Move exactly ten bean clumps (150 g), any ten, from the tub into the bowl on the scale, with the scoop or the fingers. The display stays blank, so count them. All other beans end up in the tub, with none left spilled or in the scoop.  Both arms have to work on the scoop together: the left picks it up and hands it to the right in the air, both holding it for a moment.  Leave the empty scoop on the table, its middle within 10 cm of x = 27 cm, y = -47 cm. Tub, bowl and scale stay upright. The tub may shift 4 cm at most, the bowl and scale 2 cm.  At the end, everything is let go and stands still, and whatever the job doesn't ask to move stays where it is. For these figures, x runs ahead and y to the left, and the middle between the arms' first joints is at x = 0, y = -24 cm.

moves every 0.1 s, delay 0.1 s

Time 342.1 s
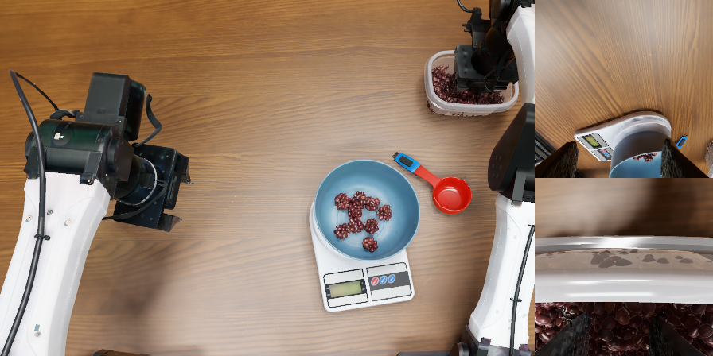C570 R590720371499600501600501495032 L466677306529595509521484596048

R496504497
R497502499
R497501499
R498501499
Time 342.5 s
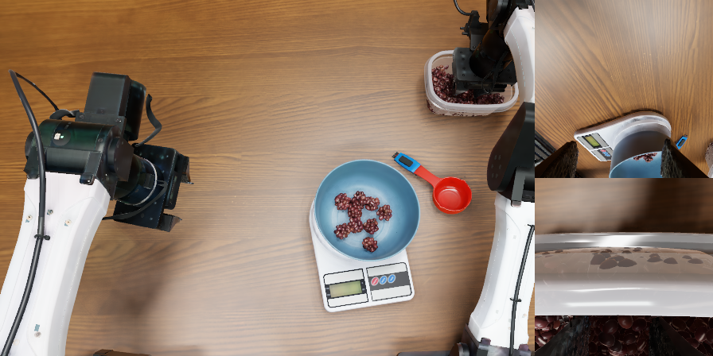C570 R589721371500600500600500495032 L466677306529595509521484596048

R498501499
R498501499
R498501499
R498501499
hold
R499500499499500500489
R499500499499500500489
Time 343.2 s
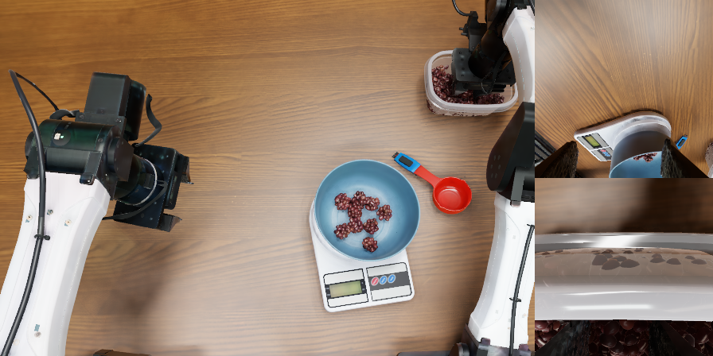C570 R589721371500600500600500496027 L466677306529595509521484596048

R500500500500500500484
R503500500500501500489
R503501500500501500492
R503501500500501500492
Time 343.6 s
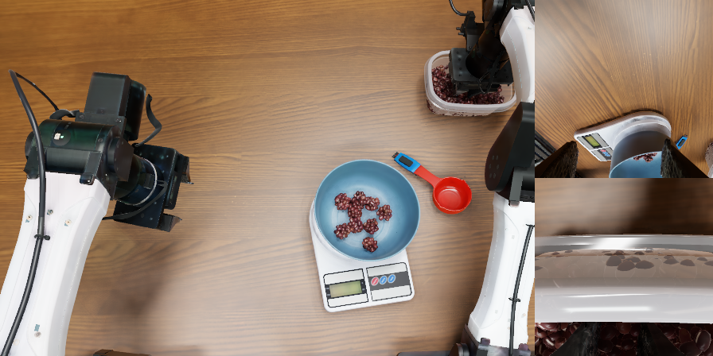C570 R588721371500600500600500496019 L466677306529595509521484596048

R503489504503501499492
R502477508505501499490
R502466510508501499490
R502455512511501499490
R497449508514500499490
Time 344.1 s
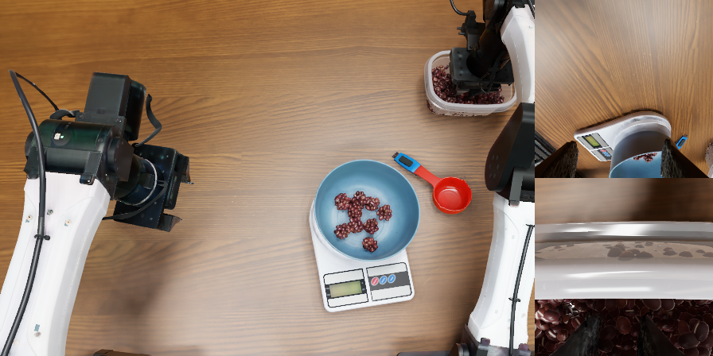C570 R588720371500600499600500496018 L466677306529595509521484596048

R492440503516500498490
R488438495516501499490
R485444490514501499490
R487460493510500500490
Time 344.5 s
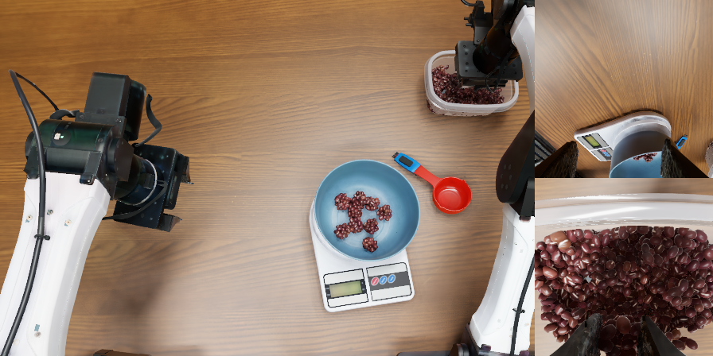C570 R586707368501599510600499496018 L466677306529595509521484596048

R493473499507500500490
R497481504506501500490
R499483504506501500490
R499482505506501500490
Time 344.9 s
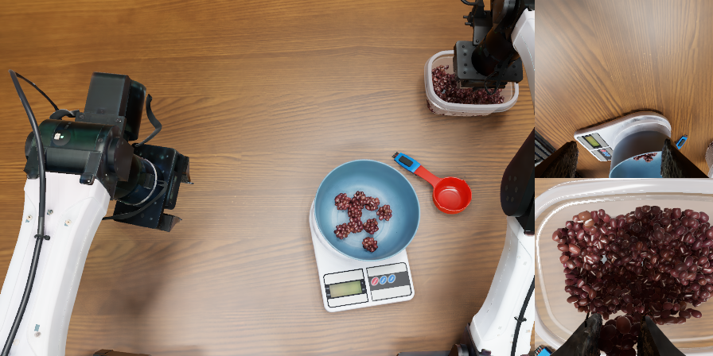C570 R584705366501599511600499496018 L466677306529595509521484596048

R499480505506500500490
R499480505506500500490
R499484504505500500490
R499492503
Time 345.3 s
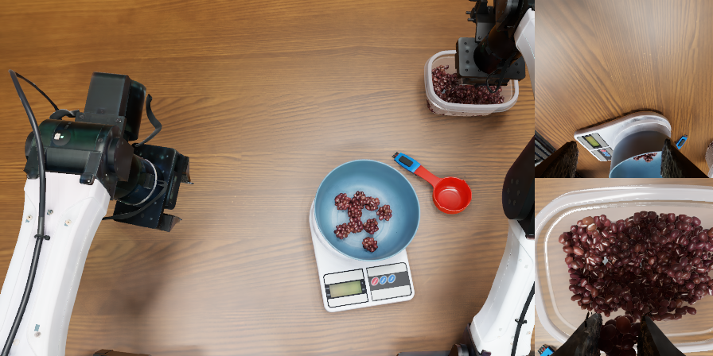C570 R584701367502599516600499495018 L466677306529595509521484596048

hold
R499503500
R499503500
R499503500
R499503500
R500503500
R500503500
R500502500
R500503499
R500502500
R491499489498496500490
R481496479497493500490
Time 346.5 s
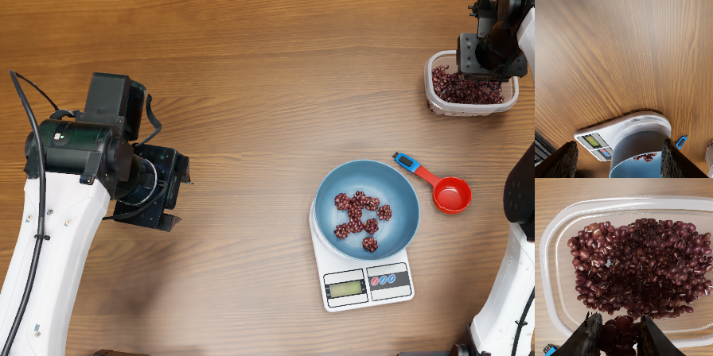C570 R583700367501599516600500495018 L466677306529595509521484596048

R473491470497490499490
R470480471500488499490
R472476472502487499490
R474479471501487499490
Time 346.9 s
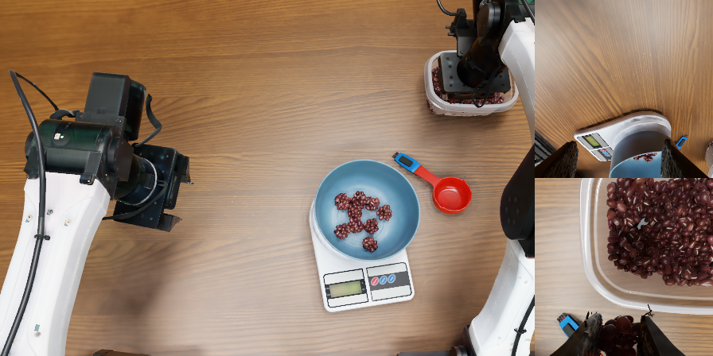C570 R573699357500599511600500505018 L466677306529595509521484596048

R474483470499487499490
R474485469498487499490
R474486467498487498490
R474486466498487498490
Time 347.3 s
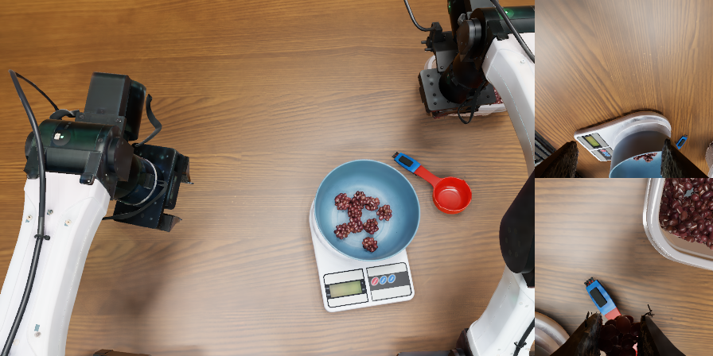C570 R564695347499600509598500518018 L466677306529595509521484596048

R474486466498487498490
R475487467498487498490
R476490467498486498490
R476491466497486498490
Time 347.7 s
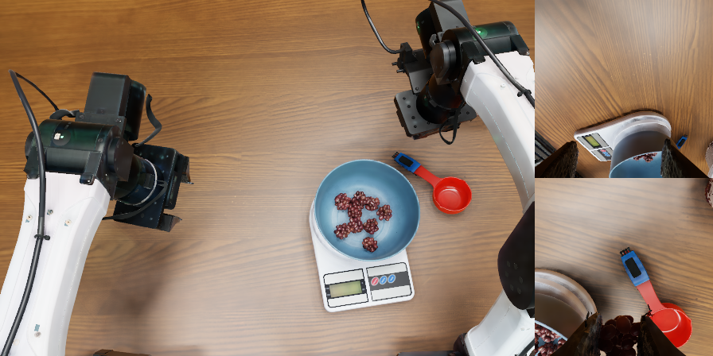C570 R553692337498600507595500531018 L466677306529595509521484596048

R476493465497486498490
R476494466497486498490
R476498466497485498490
R476501467497484498490
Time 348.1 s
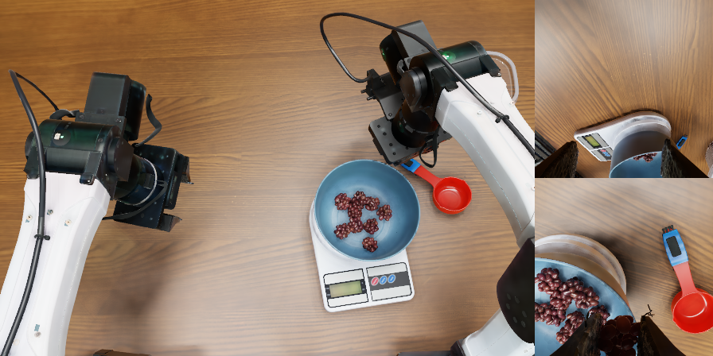C570 R543691326499600502590500545018 L466677306529595509521484596048

R479510469498488498490
R481517471499493499490
R484525475500497499490
R486528478
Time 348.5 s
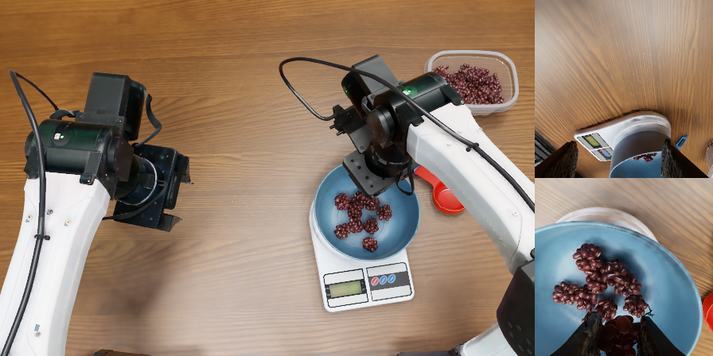C570 R535697316499600500583500555018 L466677306529595509521484596048

R488530479
R488530480
R494519486
R499508492
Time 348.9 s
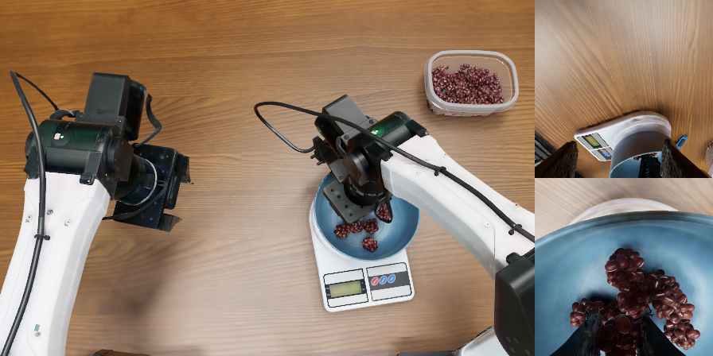C570 R530708309500600499583501556018 L466677306529595509521484596048

R502502498
R502500500
R503500500
R503500500
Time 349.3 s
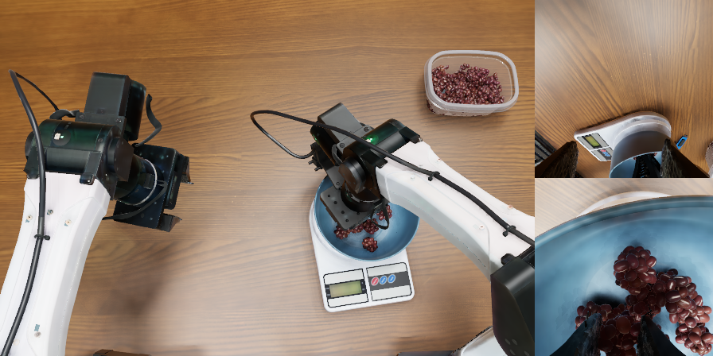C570 R530708309500600499584500554018 L466677306529595509521484596048

R503498500500500499515
R502494500500500499515
R502484500500500500510
R501473502
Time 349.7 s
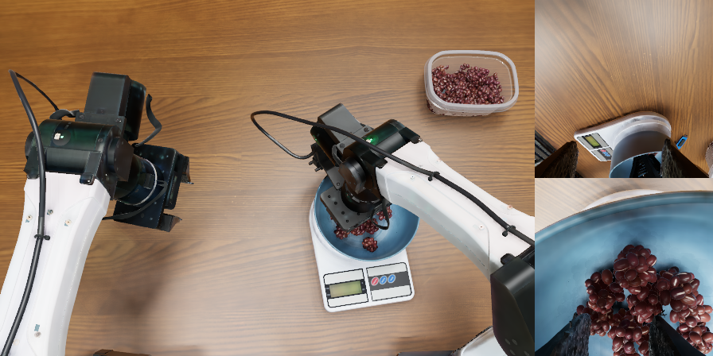C570 R531708308501600497584500554032 L466677306529595509521484596048

R500462507503500501506
R499456512505500502506
R501457512505500502511
R503458512504500502508
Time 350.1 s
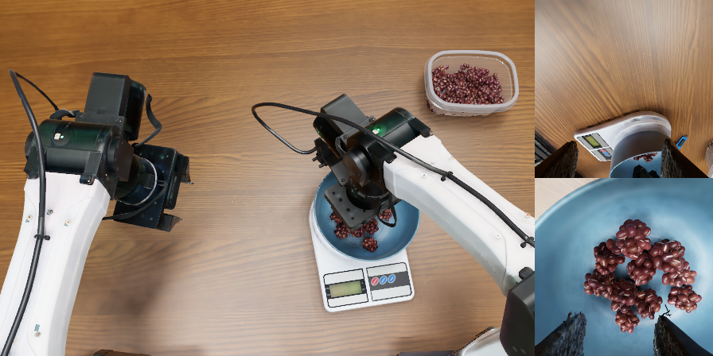C570 R531697307502600497584500554041 L466677306529595509521484596048

R506458512504500502511
R506458513504499502508
R506457512504498502511
R507458512504498502508
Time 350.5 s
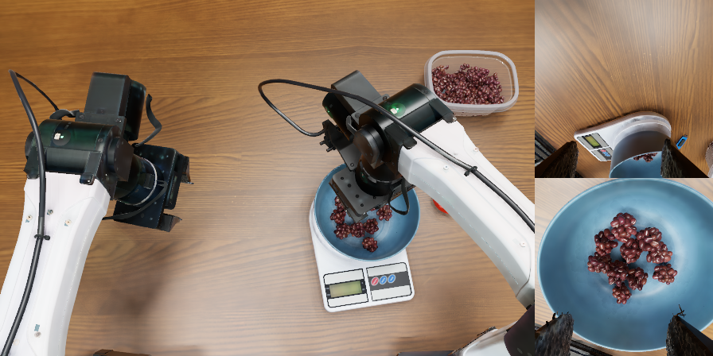C570 R533685309501600497585500553056 L466677306529595509521484596048

R505471510503498502500
R503483508503498501500
R502492505
R502493505
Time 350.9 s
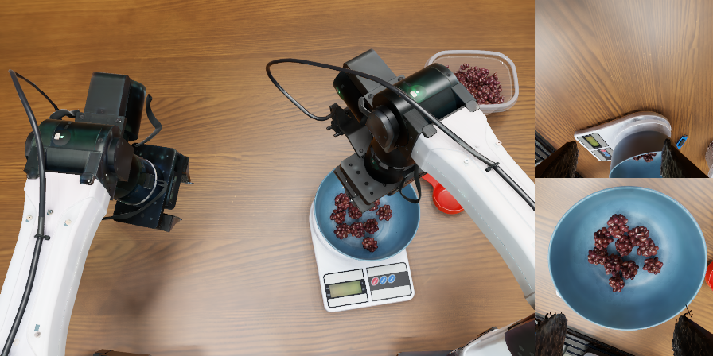C570 R534679310500600499585500553060 L466677306529595509521484596048

R501494505
R501494505
R502496504
R502498503
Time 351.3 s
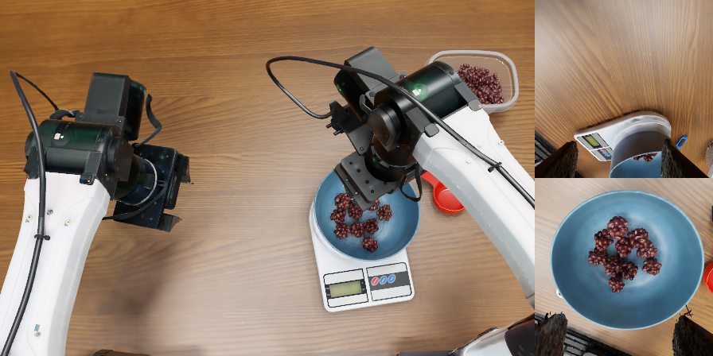C570 R534678311500600500584500554060 L466677306529595509521484596048

R501499502
hold
hold
hold
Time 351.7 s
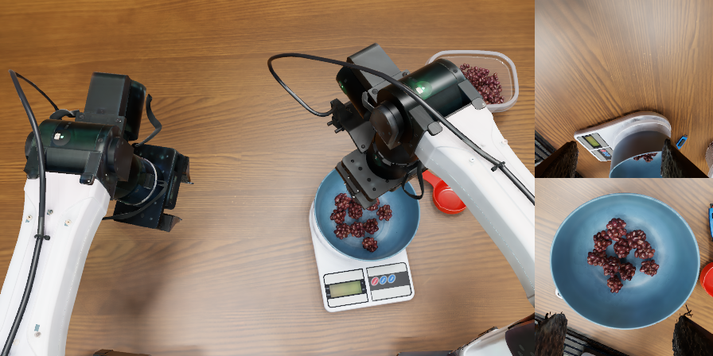C570 R534677311500600500584500554060 L466677306529595509521484596048

hold
hold
hold
hold
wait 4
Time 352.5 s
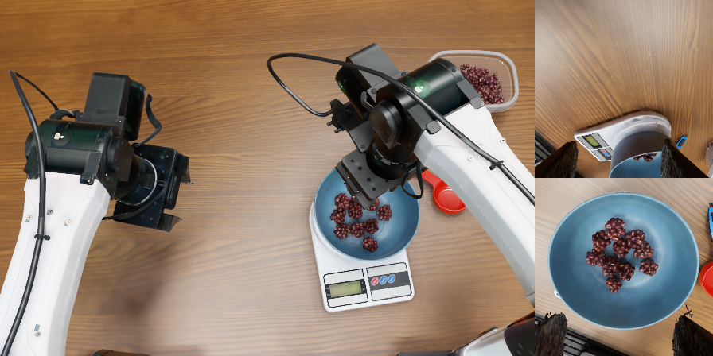C570 R534678311500600500584500554060 L466677306529595509521484596048

hold
hold
hold
hold
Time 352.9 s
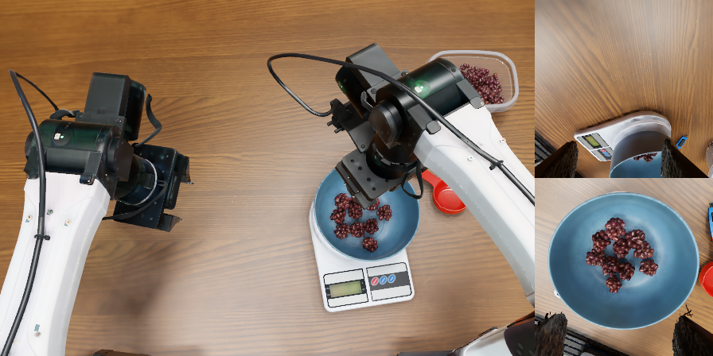C570 R534678311500600500584500554060 L466677306529595509521484596048

hold
hold
hold
hold
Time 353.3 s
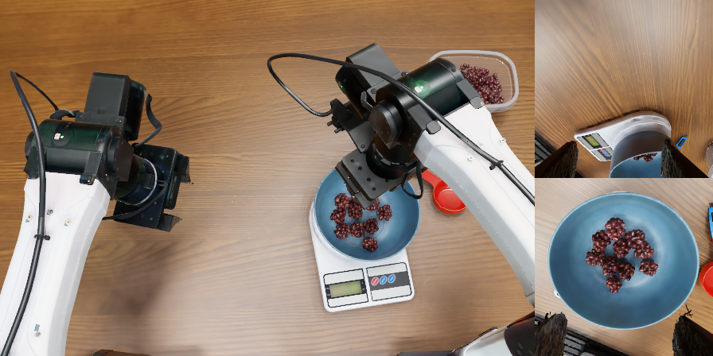C570 R534678311500600500584500554060 L466677306529595509521484596048

done
